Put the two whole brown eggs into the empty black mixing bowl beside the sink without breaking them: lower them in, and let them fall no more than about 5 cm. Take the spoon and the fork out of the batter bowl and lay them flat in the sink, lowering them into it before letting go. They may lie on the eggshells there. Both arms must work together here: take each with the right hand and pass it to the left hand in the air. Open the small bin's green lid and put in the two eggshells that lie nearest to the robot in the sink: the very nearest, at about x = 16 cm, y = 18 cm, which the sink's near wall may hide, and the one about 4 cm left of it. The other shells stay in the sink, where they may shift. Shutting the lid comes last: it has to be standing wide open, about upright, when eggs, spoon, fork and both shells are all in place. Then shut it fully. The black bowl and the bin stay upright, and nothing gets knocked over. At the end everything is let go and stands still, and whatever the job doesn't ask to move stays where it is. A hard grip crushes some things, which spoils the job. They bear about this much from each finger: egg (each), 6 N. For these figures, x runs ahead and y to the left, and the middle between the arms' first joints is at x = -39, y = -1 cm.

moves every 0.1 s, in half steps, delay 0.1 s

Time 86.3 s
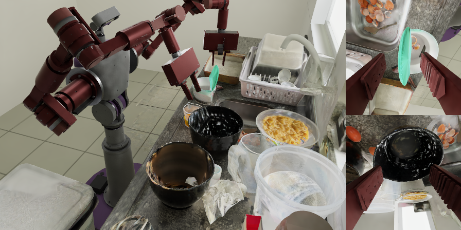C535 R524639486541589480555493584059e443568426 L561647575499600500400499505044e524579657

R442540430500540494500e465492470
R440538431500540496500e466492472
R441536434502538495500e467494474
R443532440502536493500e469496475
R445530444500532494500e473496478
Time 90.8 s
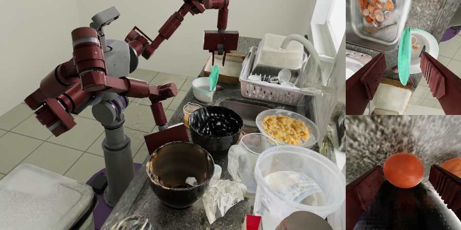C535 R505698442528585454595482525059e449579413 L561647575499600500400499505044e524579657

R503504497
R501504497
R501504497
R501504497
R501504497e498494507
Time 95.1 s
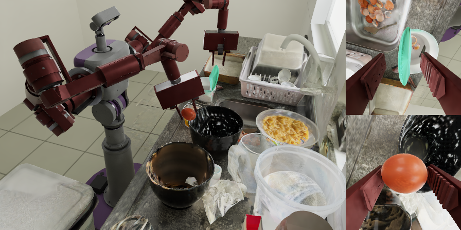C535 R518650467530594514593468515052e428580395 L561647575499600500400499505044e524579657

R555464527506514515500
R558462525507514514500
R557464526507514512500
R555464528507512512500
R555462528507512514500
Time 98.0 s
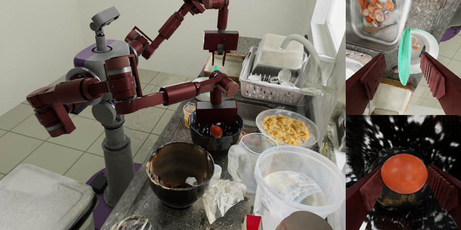C535 R550686486512597521599490489052e468601418 L561647575499600500400499505044e524579657

R500520500
R500512500500500500509
R500504500500500500509
hold
hold
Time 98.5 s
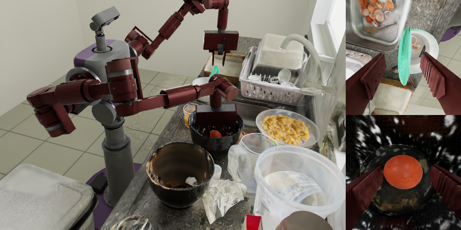C535 R550690486512597521599490489060e468603417 L561647575499600500400499505044e524579657

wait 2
R500484500
R500468500
R500454500
R500444500
R495422493
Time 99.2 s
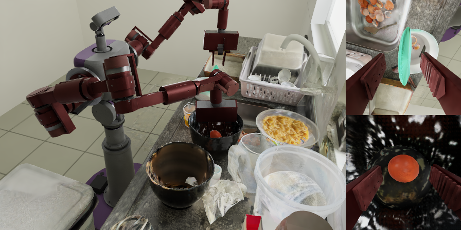C535 R550683485512597520599491489060e466600418 L561647575499600500400499505044e524579657

R491402486
R480398486500504500500
R472402487502510499500
R450412493502520499500
R432420495504528499500
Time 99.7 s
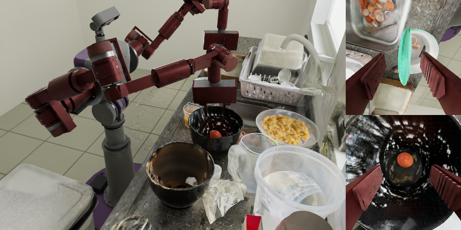C535 R544658482513597520598491482060e458588417 L561647575499600500400499505044e524579657

R422426497504532499500
R418428497504536499500
R415428500504536499500
R416430497504534499500
R452458498501518497500
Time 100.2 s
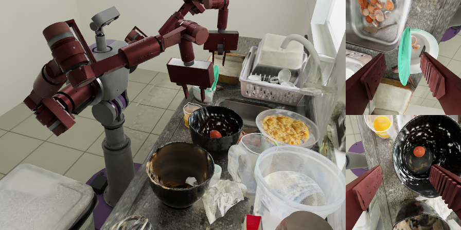C535 R522639482520596519587492451060e440574411 L561647575499600500400499505044e524579657

R489488498
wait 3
R500502500e502500499
R497508499498504501500e503502501
R495514498497508503500e505502502
R492522495495510504500e508502504
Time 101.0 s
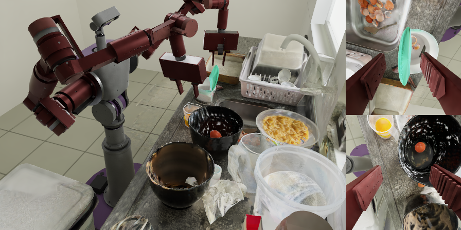C535 R518636481521596517583491444060e434571409 L561647575499600500400499505044e524579657

R491528493493512505500e508502504
R488534490491516505500e511504507
R485538488489520506500e513504506
R484540487487520505500e515504507
R484542485486522503500e515506507
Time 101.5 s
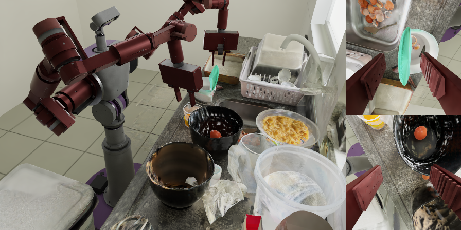C535 R515644478519598506573490432060e437572410 L561647575499600500400499505044e524579657

R481544484486526503500e516506509
R480546482484526502500e519506510
R482544479482528498500e521508509
R481544477483530496500e521508509
R483542477483530494500e519508510
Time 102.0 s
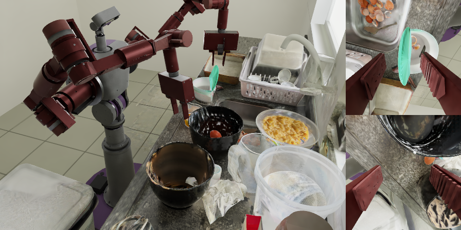C535 R510656473517598486553479418060e441574413 L561647575499600500400499505044e524579657

R485538478484530491500e521510511
R485536478482528487500e521510511
R487532477484528485500e522510513
R490528478485528482500e521512511
R492526479486528480500e522512513
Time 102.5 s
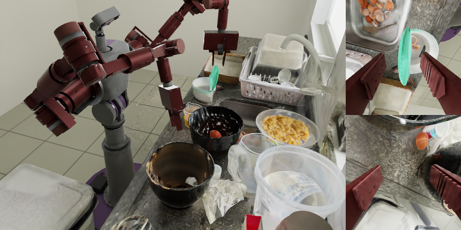C535 R506666466521592466523461411060e447576416 L561647575499600500400499505044e524579657

R494524483489526476500e521512511
R494520485490524474500e519512512
R495516487491522471500e520512514
R498512490493520470500e520512514
R500510494496520472500e520512514
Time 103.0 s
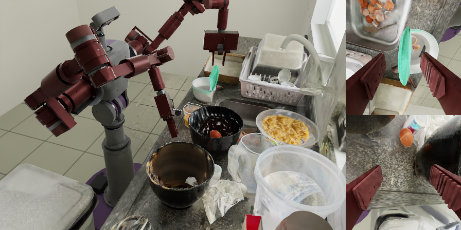C535 R504671461532581450489451413061e452579419 L561647575499600500400499505044e524579657

R500508496500518470500e519512512
R502506499501516468500e517512511
R503504501501514470500e518512513
R501504504504510471500e515512512
R502502506505510473500e514510510
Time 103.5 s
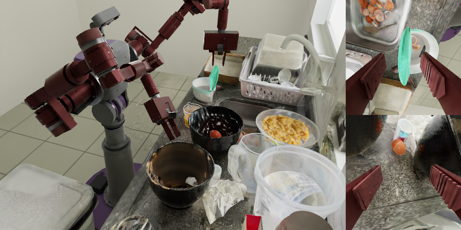C535 R505673461545569444461459418061e457583422 L561647575499600500400499505044e524579657

R502500506505508474500e514510510
R503500507506506476500e511510507
R503500507508506480500e509508507
R500500506508504482500e508506505
R500498506507504485500e506506504
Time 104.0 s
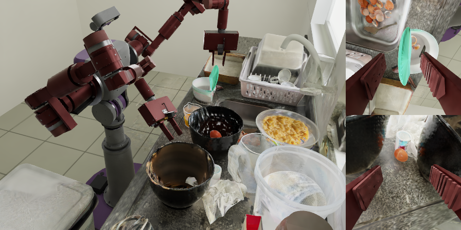C535 R505673462556561444447475419061e460585425 L561647575499600500400499505044e524579657

R500498506504502488500e507506506
R501500504503502490500e506504504
R501500502e503502501
Re500500500
hold
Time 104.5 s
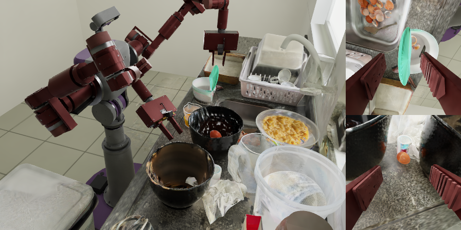C535 R506673463560558445443482420061e462586426 L561647575499600500400499505044e524579657

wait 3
R502510495499502498500e504504505
R512532481497506491500e518512519
R521558464492510484500e534524541
R527574452487510477500e545534558
R534576447484504470500e548542572
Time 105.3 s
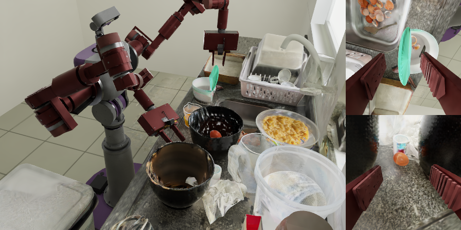C535 R509681457562549439437485424061e466590432 L561647575499600500400499505044e524579657

R538568452485496465500e546546579
R540552464489490464500e539544577
R538538477493484469500e530540570
R532524488495484476500e522530558
R520512497497490486500e511518536
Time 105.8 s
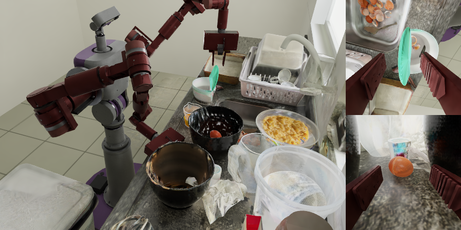C535 R519695447577521440439499421061e476600450 L561647575499600500400499505044e524579657

R506506500498494494500e506510515
R500500500
hold
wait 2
R507506497
R512510493
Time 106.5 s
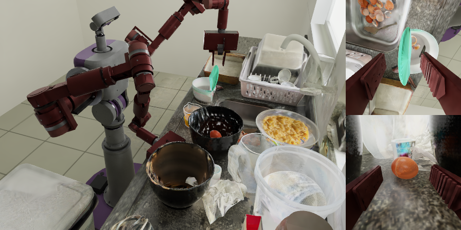C535 R521696447580517443442501418061e478603453 L561647575499600500400499505044e524579657

R512510491e509532456
R511508494497502499500e511540443
R508508493
R508508493
R509504495e503526456
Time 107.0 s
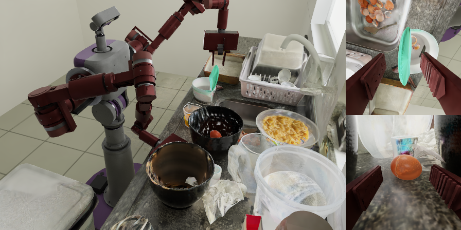C535 R524699446580516443442500419061e480608446 L561647575499600500400499505044e524579657

R509504495e502534444
R505506492
R505504496
R505504496e499528462
R505504496e500534453
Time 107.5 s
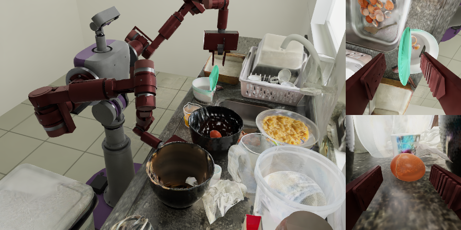C535 R526700445581516443442499418061e480613439 L561647575499600500400499505044e524579657

R504504494
R505502496
R504500499e499514479
R503500497e498518477
R502502495
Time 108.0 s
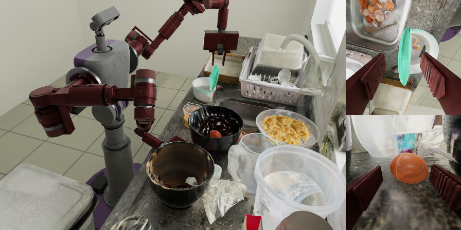C535 R527700444581516443442500418061e479618432 L561647575499600500400499505044e524579657

R503502497
R504502499
R504500499
R503500497
R505502496e497510486
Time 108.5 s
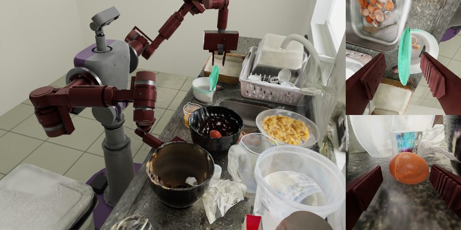C535 R528701443581516443442500418061e479619430 L561647575499600500400499505044e524579657

R505502496e499512485
R503502497
hold
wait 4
R503500497
R503500497
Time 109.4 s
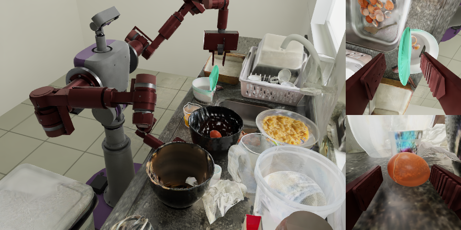C535 R529701442581516443442500418061e479620428 L561647575499600500400499505044e524579657

R503500497
R503502497
R503502497
R503500497
R503500497
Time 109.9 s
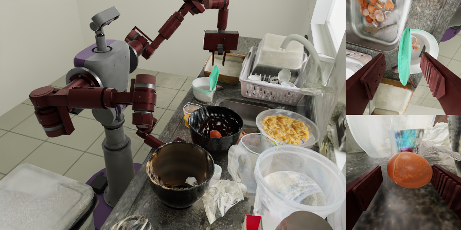C535 R530701442581516443442500418061e479620428 L561647575499600500400499505044e524579657

hold
R502500499499500498490
R500500500500500500490e499508492
Re498504490
hold
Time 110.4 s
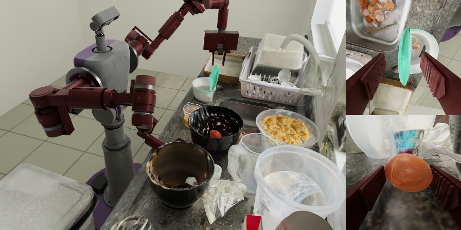C535 R530701441580516443442500418052e478620427 L561647575499600500400499505044e524579657

hold
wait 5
R493498505
R486496509
R481496513503502501500
R478496517
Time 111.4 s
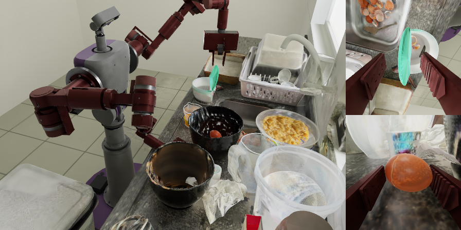C535 R528700442580516442441500419052e478620427 L561647575499600500400499505044e524579657

R487496511
R489498511503504503500
R482498515504510505500
R485498516503508503500
R485500516504508505500
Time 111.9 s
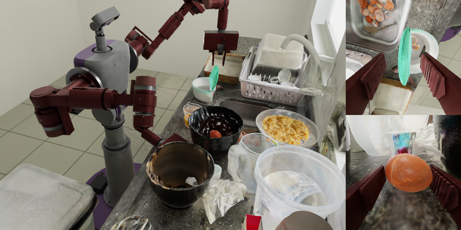C535 R524700445577520439438501422052e479622428 L561647575499600500400499505044e524579657

R481498518504510505500
R484498519503510503500
R484500519504510505500e507500525
R482500521504510505500e506496528
R486498520503510503500
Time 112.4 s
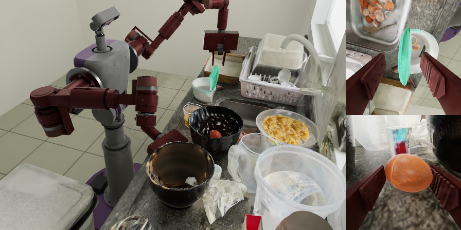C535 R519700450570525433431500428052e481624432 L561647575499600500400499505044e524579657

R486500520503510503500
R486502520503510503500
R486502520503508503500
R492502512e503490520
R493502511503504501500e502488523
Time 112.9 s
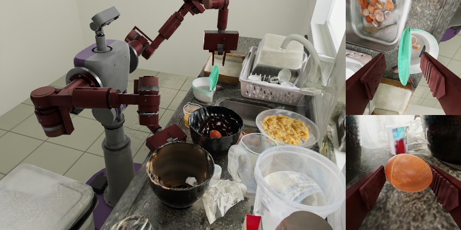C535 R515700455563529428425500434052e482626437 L561647575499600500400499505044e524579657

R492498514501506502500
R490500514501506502500
R492502514503506501500
R495502510
R495500508500504500500
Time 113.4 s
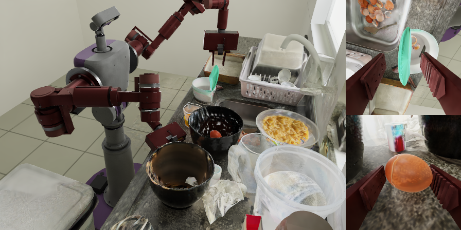C535 R514700459559531426422500438052e483626442 L561647575499600500400499505044e524579657

R493500509500506500500e503496518
R493502511503504501500e501492519
R495500508501504502500
R496500508
R496500508502502499500
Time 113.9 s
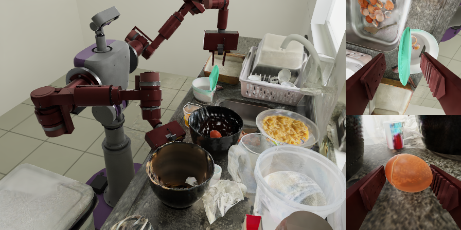C535 R512700461556531423419500441052e483626445 L561647575499600500400499505044e524579657

R496500506502504499500
R498500505
R498502505
R497502503501502502500
R497500503e499492509
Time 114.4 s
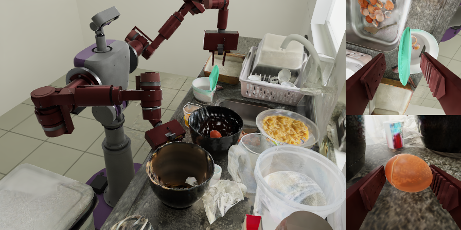C535 R511700462554532422418501443052e484627447 L561647575499600500400499505044e524579657

R498500505e500490511
R498500505
R497502503500502500500
R497502503
R499502503
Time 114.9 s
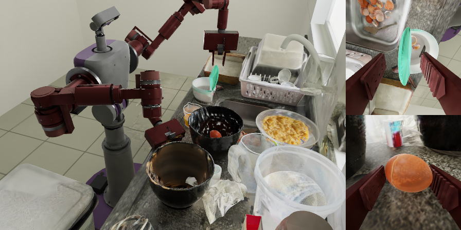C535 R511700464553533422417500444052e484626449 L561647575499600500400499505044e524579657

R500502504502502499500
R498502505
R497502503
hold
R498500501501500502508
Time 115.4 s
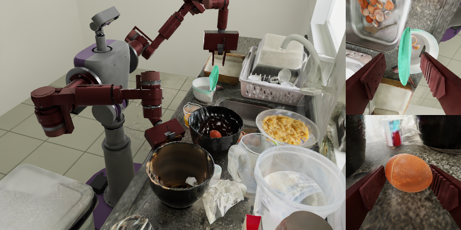C535 R510701464553533422417501445052e484627449 L561647575499600500400499505044e524579657

R498500501501500502508
hold
hold
hold
hold
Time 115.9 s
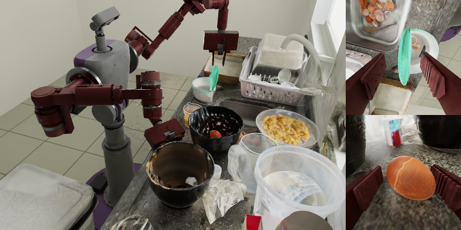C535 R510701465552533422417501445060e484627449 L561647575499600500400499505044e524579657

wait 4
R500500500503496503500
R497500499509492507500
R497500497512492508500
R499498496512492508500
R499500498516486513500
R500500500520482520500
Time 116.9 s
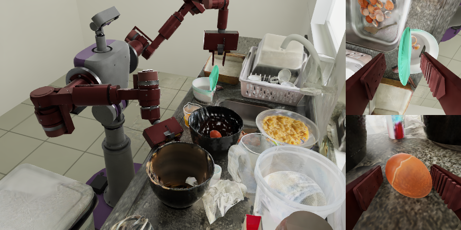C535 R509701465555543428420500439060e483624443 L561647575499600500400499505044e524579657

R502500499521480522500e468448425
R502498499522480519500e462450422
R500498500520480520500
R500498500520480520500
R502500499518478519500
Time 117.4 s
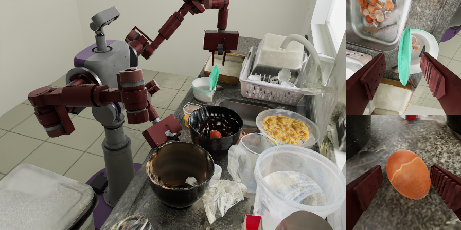C535 R509702466555568452436498423060e473612421 L561647575499600500400499505044e524579657

R502498495515476518500
R499498498513474517500e444472431
R499498498510472515500e443470440
R501498497510470515500
R500500500510470515500
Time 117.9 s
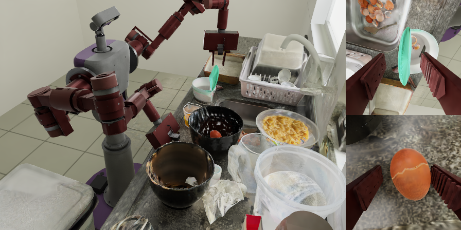C535 R509702466551583476459499409060e459607402 L561647575499600500400499505044e524579657

R500500500508470516492
R500500500506470517492e456492463
R499500498503486509500e475488484
hold
hold
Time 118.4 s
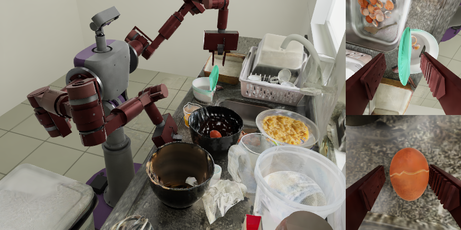C535 R509702467544589491480500402053e449606391 L561647575499600500400499505044e524579657

hold
R501500497
hold
R503502497
R503502497
R503502497e495484504
R503500497500500500487e495482504
R501500497500500500487
R500500500500500500495
